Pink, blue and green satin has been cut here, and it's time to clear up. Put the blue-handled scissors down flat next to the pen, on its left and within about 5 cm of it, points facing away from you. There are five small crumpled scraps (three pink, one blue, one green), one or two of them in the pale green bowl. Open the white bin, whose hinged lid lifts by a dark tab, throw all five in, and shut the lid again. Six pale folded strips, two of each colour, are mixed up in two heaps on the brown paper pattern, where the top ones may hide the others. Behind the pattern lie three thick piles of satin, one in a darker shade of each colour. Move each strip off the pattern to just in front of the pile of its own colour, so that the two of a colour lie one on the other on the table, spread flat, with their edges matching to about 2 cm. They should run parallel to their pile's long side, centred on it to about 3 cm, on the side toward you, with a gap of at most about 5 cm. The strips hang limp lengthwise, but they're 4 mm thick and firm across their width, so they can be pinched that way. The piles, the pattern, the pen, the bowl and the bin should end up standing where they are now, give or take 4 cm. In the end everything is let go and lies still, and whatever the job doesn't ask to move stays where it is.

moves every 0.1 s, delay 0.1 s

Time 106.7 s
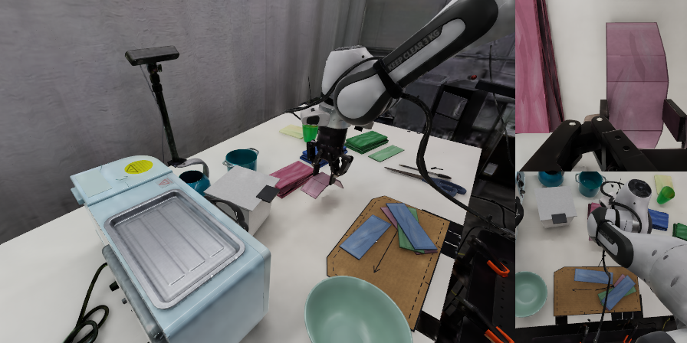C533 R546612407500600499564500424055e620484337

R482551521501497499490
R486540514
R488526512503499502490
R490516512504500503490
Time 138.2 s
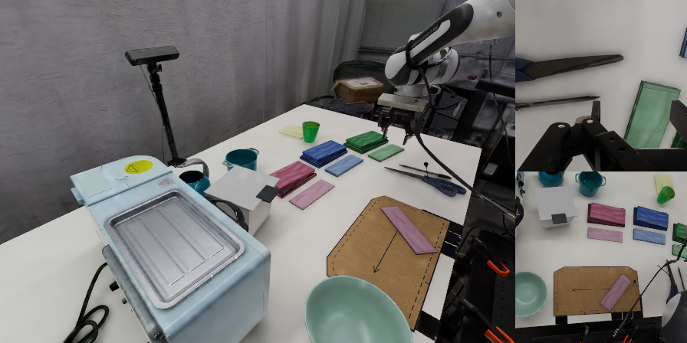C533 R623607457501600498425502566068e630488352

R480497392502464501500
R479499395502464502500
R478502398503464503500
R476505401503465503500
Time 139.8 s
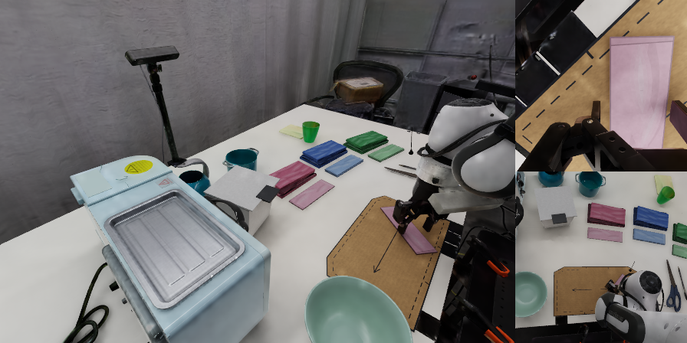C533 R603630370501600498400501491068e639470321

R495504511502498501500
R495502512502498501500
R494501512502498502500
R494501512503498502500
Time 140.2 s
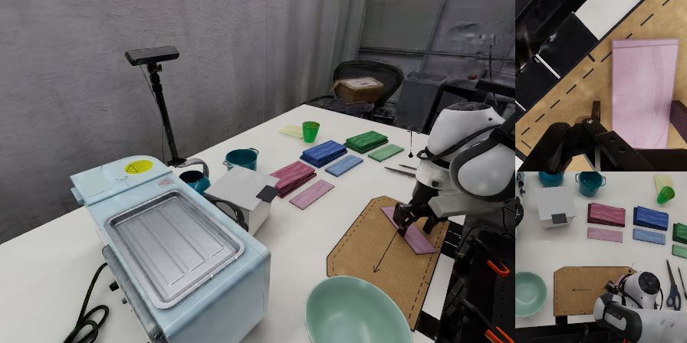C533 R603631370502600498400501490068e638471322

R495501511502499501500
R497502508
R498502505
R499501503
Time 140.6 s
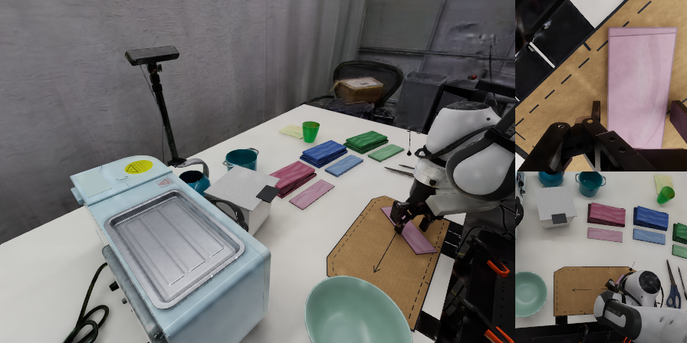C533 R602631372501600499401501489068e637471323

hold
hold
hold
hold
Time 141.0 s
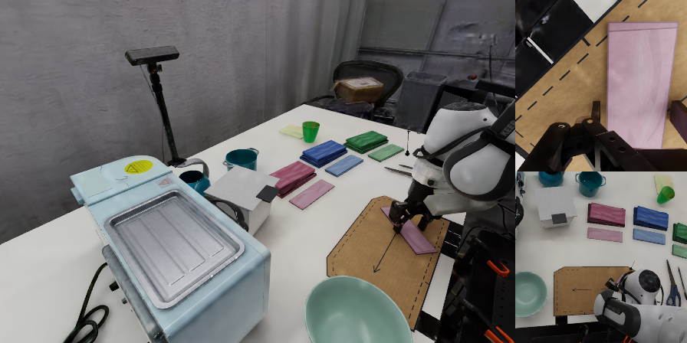C533 R601632373501600500401501489068e636471324

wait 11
R500499498500500500460
R500499498500500500460
R501500498500500500460
R501500498500500500460
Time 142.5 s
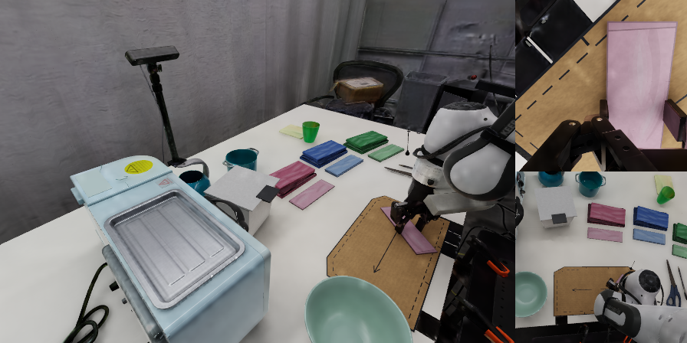C533 R601632373501600500401501489055e636471323

R501500498500500500460
R500500499500500500460
hold
hold
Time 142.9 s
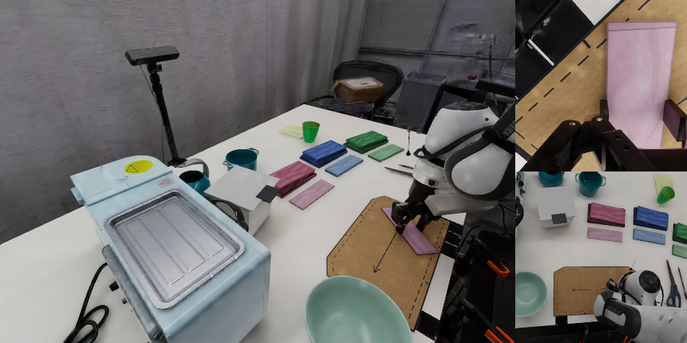C533 R602632373501600499401501489055e637471323

hold
R500490500
R500479500
R496462502500501500490
R493448502499503500490
R474444515499512500490
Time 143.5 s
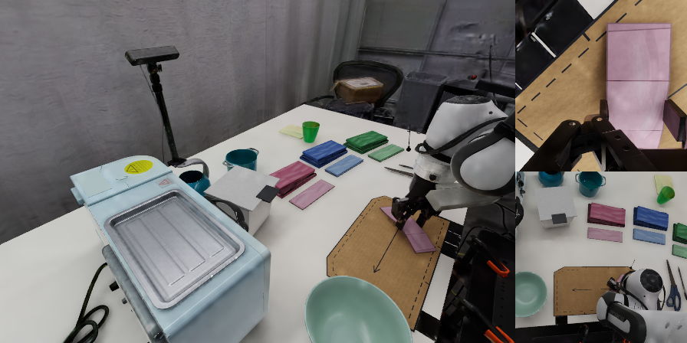C533 R601627374500600501401501489055e641470321

R455445528499520500490
R438457543499529499490
R427471551499534497490
R420487555498539496490
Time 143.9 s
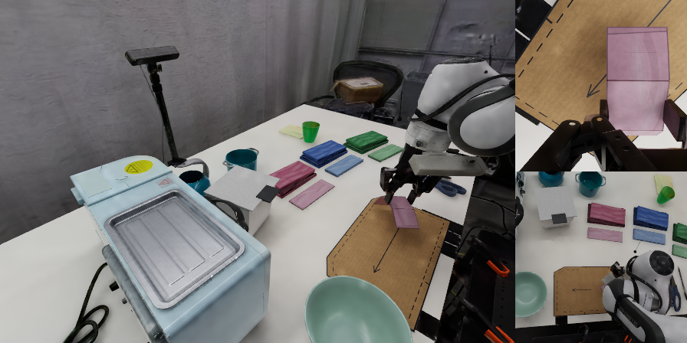C533 R589610382497600501400496508055e649467317

R416500557497542496490
R413513559497542495490
R412521561497542495490
R415533559497536495490
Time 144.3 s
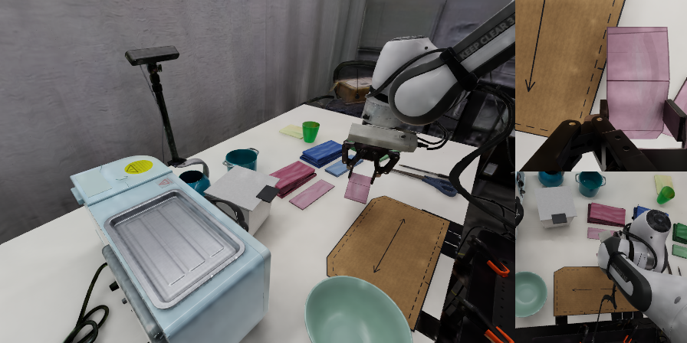C533 R567604397496600502412495547055e634472323

R417542557497532495490
R437555544497521495490
R455564531497513496490
R474562518497507496490
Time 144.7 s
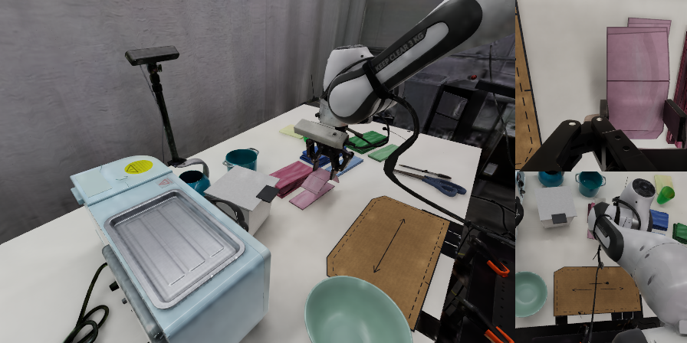C533 R546612411498600502429497570055e615485332

R486555510497504497490
R490540508498503499490
R491529506
R492521504
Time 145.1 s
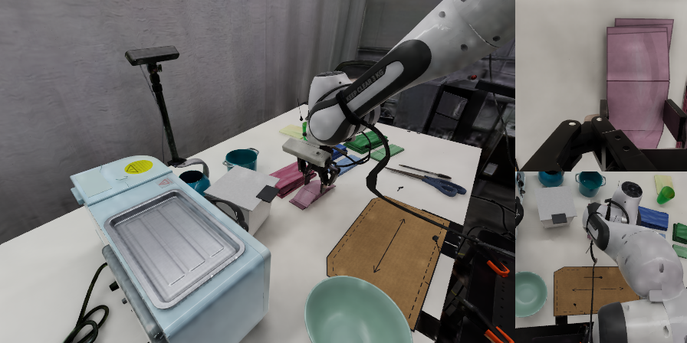C533 R544625414501600501431500572055e606494336

R494517502
R494515501
R494513502
R494512502
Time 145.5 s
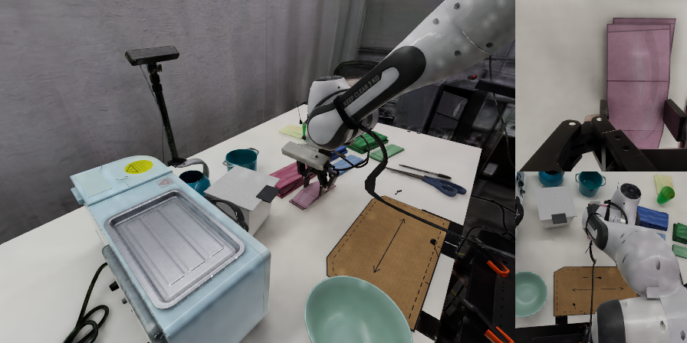C533 R543628414501600501432500573055e605496337

R495511502
R495511502
R495511502
R495510502
R496508502
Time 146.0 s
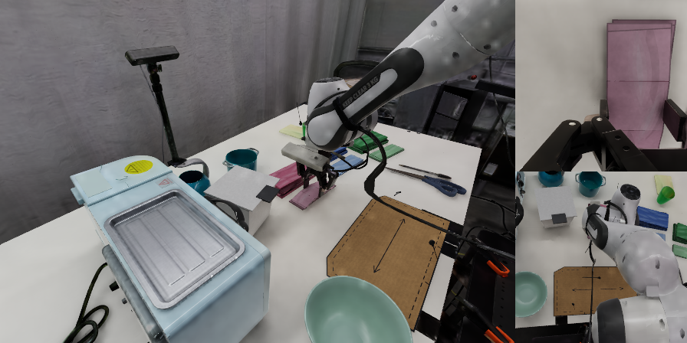C533 R543629414500600500432500573055e605497338

R497505502
R498501501
hold
R500497500
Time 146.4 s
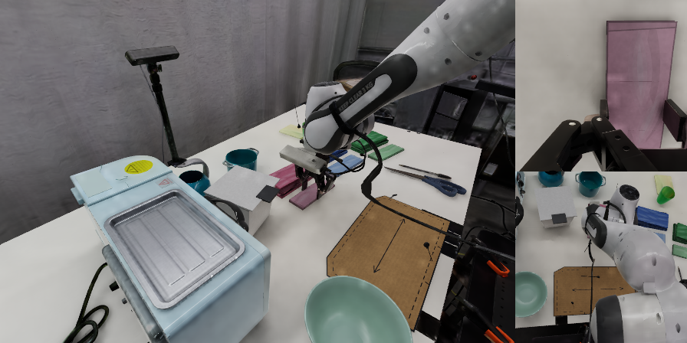C533 R542631415500600500432500574055e603499339

R501498499
R502498498
R502499498
R502499498
R502499498
R502499498
R502499498
R502499498
R502499498
R502499498
R502499498
R502499498
R501498499
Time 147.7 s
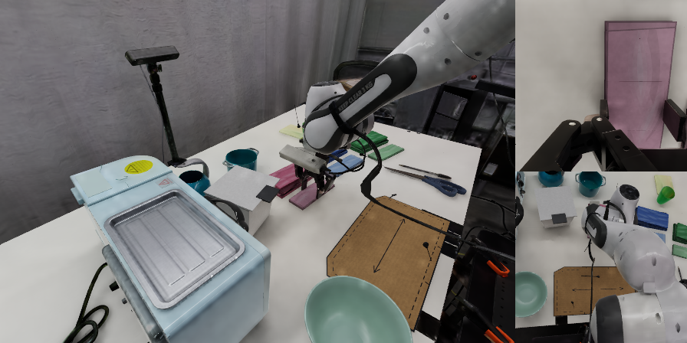C533 R542631415500600500432500574055e603499339

R501498499500500500514
R500497499500500500513
R500498499500500500513
R500498499500500500507
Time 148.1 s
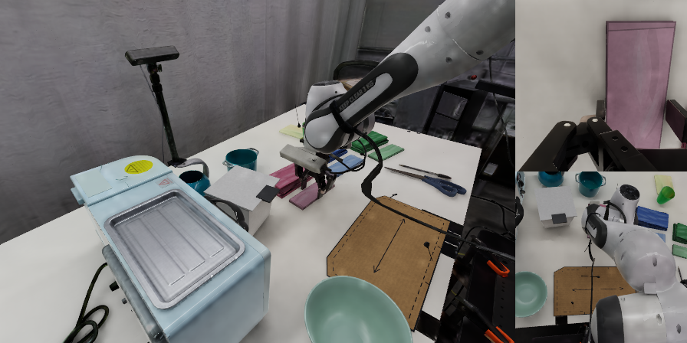C533 R542631415500600500432500574064e604498339

R500492499
R500484499
R502466498
R505450496
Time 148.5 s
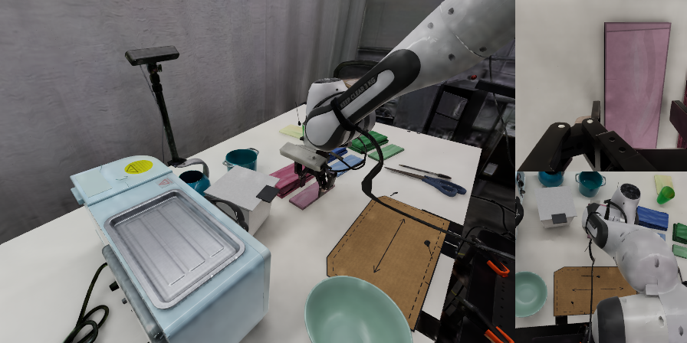C533 R541628415499600500432499574068e605496338

R511434492
R516424489
R519423486501499497500
R520425484501500497500
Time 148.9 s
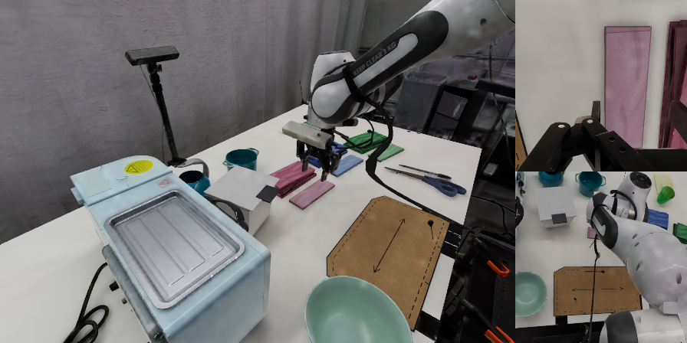C533 R542610414497600499433499574068e611488334

R519442486501500496500
R516457489501500496500
R513478493501500496500
R509492498502500496500
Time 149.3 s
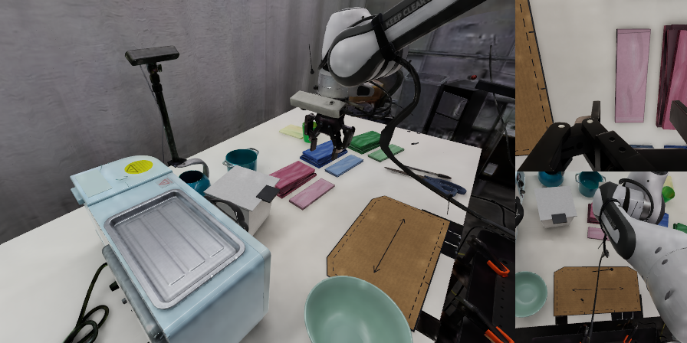C533 R545591410497600498432499574068e621479328

R507501501502500496500
R505503502502500496500
R504502503502500496500
R503501504502500497500
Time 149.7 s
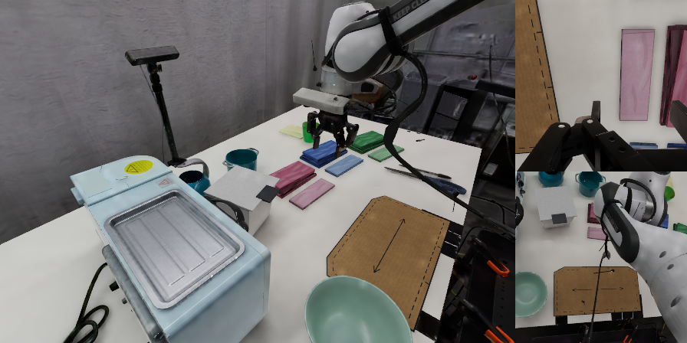C533 R547590408498600498433500574068e622478327

R502501503502500497500
R501501503
R500502502
R500502502
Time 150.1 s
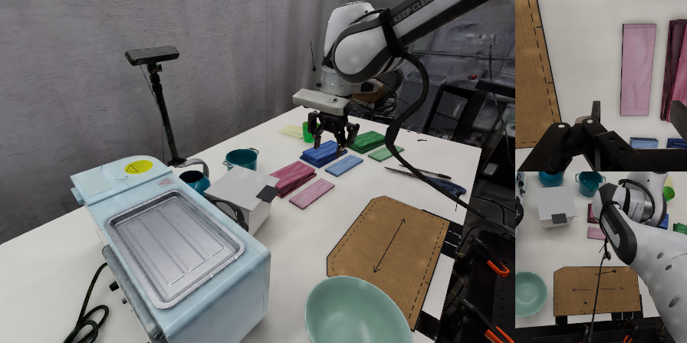C533 R547590409500600500433500574068e622478327

R499502502
R499501502
R498500502
R498499502
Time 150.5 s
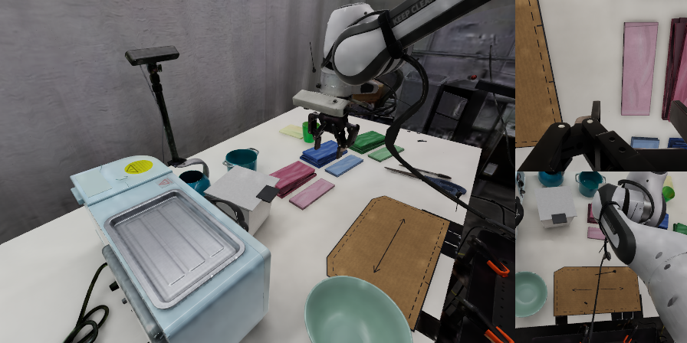C533 R548591409501600500433501574068e622478327

R498499502
R498499501
hold
hold
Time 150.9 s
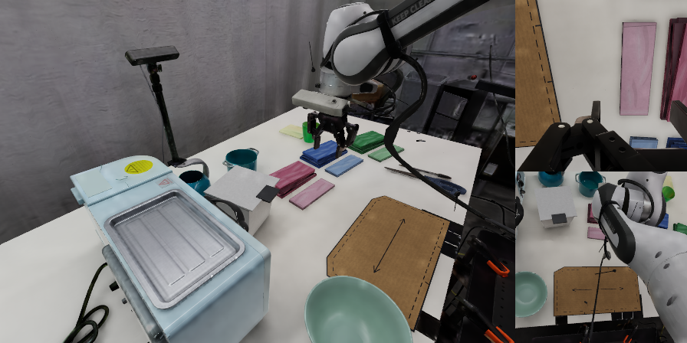C533 R547591409501600500433500574068e621478327

hold
hold
hold
hold
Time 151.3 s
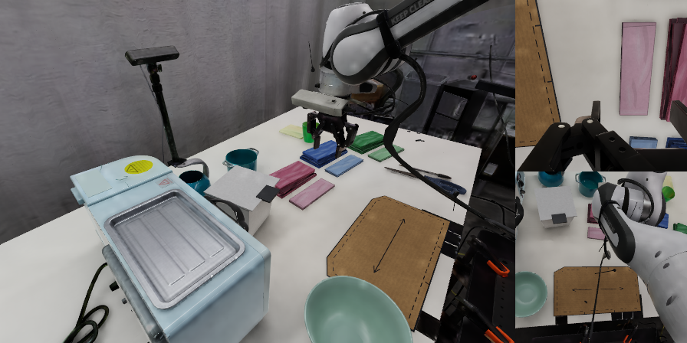C533 R547591409501600500433500574068e621479327

hold
hold
hold
hold
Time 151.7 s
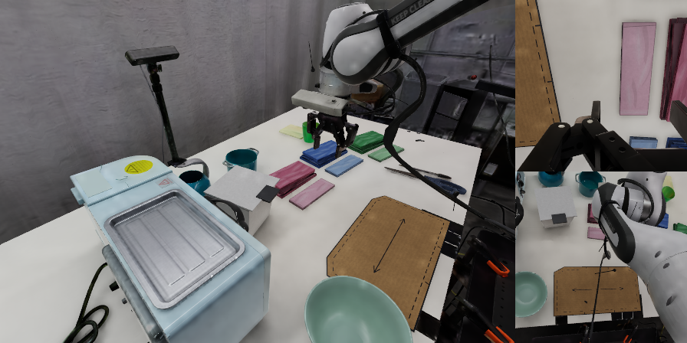C533 R547591409501600500433500574068e621479327

hold
hold
hold
hold
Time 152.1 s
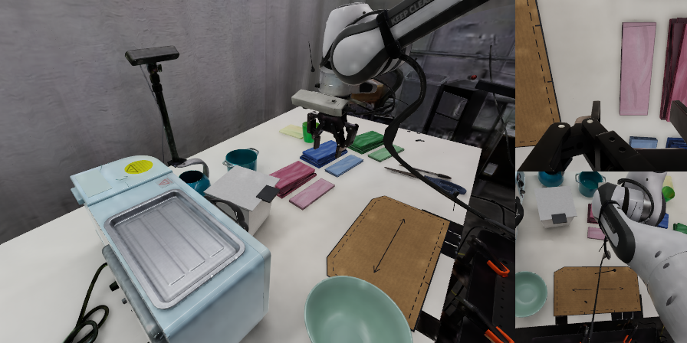C533 R547591409501600500433500574068e621479327

done
